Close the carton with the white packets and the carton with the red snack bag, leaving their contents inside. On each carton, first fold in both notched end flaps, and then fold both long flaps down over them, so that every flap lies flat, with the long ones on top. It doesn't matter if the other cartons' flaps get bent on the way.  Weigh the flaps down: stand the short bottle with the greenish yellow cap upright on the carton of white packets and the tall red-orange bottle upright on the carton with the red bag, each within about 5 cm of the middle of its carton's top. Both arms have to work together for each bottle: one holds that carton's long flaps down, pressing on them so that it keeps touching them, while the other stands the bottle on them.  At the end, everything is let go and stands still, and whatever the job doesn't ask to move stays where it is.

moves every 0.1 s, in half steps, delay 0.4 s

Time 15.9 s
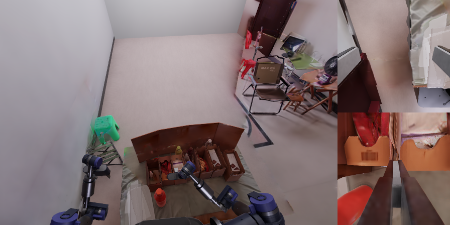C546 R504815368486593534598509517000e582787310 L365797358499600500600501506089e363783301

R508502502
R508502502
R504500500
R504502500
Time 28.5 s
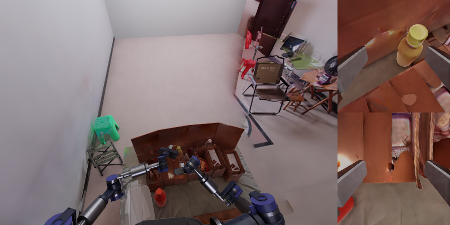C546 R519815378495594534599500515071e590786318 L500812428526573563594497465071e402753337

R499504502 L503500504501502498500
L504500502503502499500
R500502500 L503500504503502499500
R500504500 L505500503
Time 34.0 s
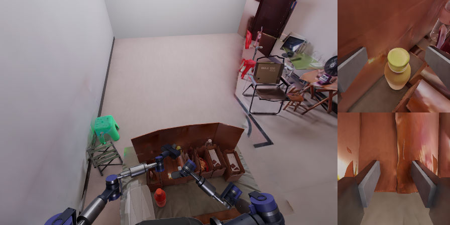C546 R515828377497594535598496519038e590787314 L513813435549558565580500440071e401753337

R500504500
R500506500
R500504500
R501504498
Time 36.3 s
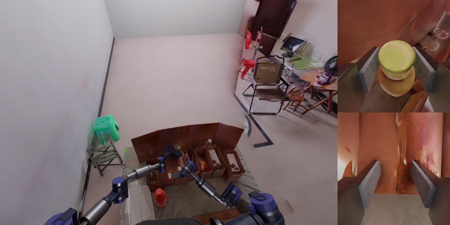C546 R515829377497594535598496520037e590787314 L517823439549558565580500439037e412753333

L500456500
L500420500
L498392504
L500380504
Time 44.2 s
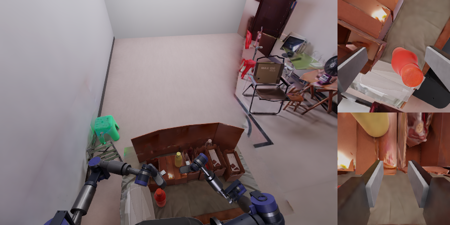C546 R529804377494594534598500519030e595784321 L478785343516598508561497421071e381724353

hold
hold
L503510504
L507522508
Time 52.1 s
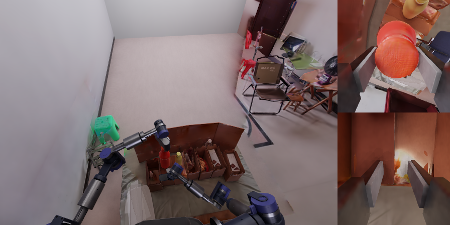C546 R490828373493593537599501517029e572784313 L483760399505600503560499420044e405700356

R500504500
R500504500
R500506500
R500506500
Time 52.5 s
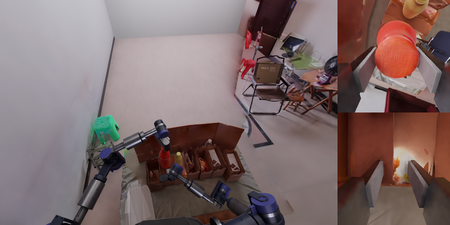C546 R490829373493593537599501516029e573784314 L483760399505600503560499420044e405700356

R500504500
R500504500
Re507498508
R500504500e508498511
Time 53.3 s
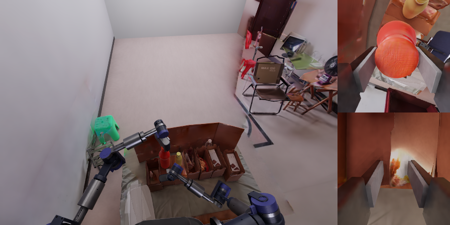C546 R490829373493593537599501517029e574784315 L483760399505600503560499420044e405700356

R500502500 L500502500
L500504500
R500502500499500502500 L500504500
R500500500 L500500500
L500500500
R501500498
hold
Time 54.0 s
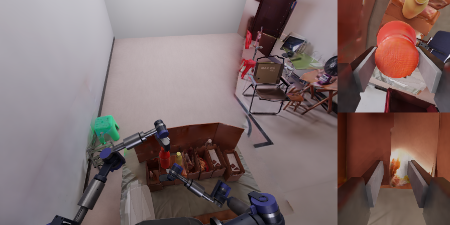C546 R490829373492593537599501517029e574783316 L483760399505600502560499420044e405700356

hold
R500502500
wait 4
L500502500
L500504500
L500504500
L500506500
L500506500
hold
L500502500
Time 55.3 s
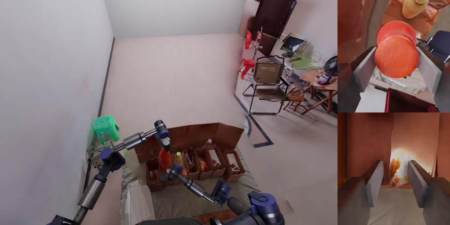C546 R490829373492593537599502517029e574784316 L483761399505600503560499420044e405701356

L500504500
L500504500
L500504500
L500504500
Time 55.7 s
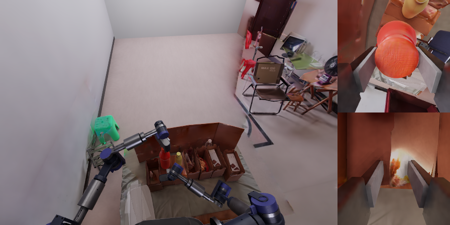C546 R490829373492593537599502517029e574784316 L483761399505600503560499420044e405701356

hold
L500502500
L500504500
L500504500
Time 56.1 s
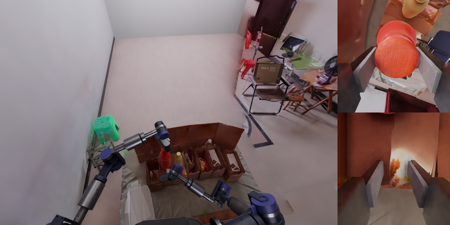C546 R490829373492593537599502517029e574784316 L483762399505600503559499420044e405702356

L500504500
L500504500
hold
L500502500
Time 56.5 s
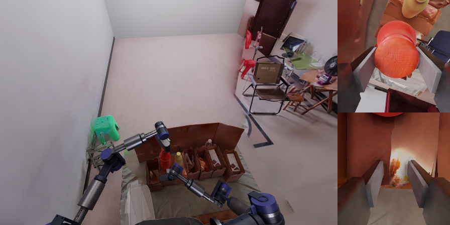C546 R490829373492593537599502517029e574784316 L484763398505600503559499420044e405702356

L502504501
L500506500
L500504500
L500504500
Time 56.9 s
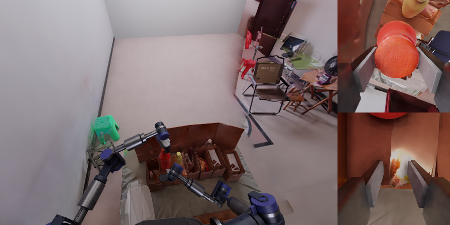C546 R490829373492593537599502517029e574784316 L484764398505600502559499420044e405703356

hold
L500504500
L500500500
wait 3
L500502500500500500527
L500502500500500500527
L500500500500500500520
hold
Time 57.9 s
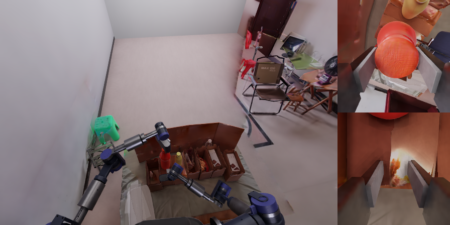C546 R490830373492593537599502517029e574784316 L484764399506600503559499420044e405703356

R503458486 L498460499
R506414470 L496422496
R508398466500500500540 L496404496
R507398468500500500540 L495404497
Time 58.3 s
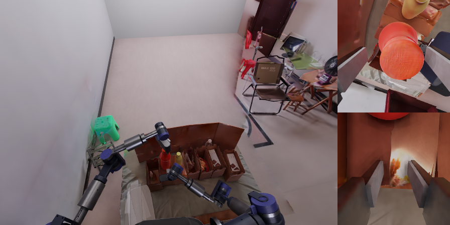C546 R490830373492593537599502517029e574783316 L484764399506600503559499420071e405702356

R503440481502500501524 L498442499
R498484495 L500482500
L500500500
Re502496510
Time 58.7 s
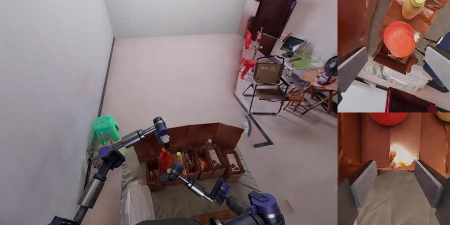C546 R492817368493593536599502516046e572782317 L483752399505600503560500420071e405696356

Re502496510
hold
hold
hold
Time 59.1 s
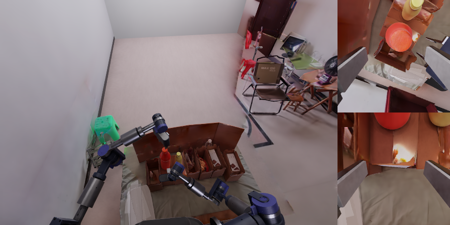C546 R491809365492593537599502516070e570781318 L482744399506600504560500420071e406692356

hold
hold
hold
hold
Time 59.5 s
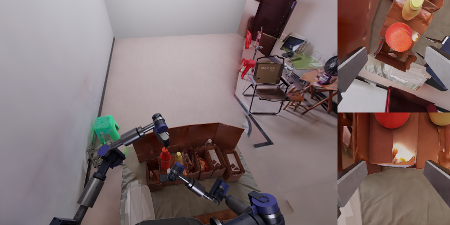C546 R491809365492593537599502517070e570781319 L482744399506600504560500420071e406692356

hold
hold
hold
hold
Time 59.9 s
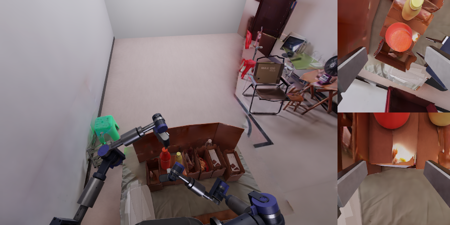C546 R492809365492593537599502517070e570781319 L482744399506600504560500420071e406692356

hold
hold
hold
hold
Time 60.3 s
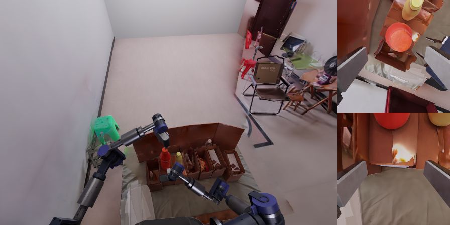C546 R492809365492593537599502517070e570781319 L482744399506600504560500420071e406692356

done
